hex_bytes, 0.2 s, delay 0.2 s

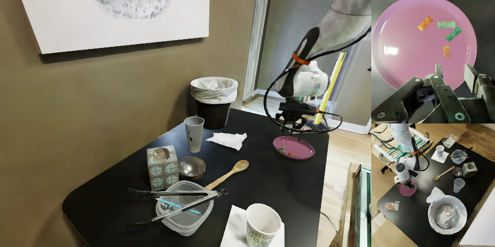R 498 477 780, 0 100 -1, -87 1 49, 36. Camera 567, -1 47 88, 100 3 0

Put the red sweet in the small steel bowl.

8108058BF7F17F671197C
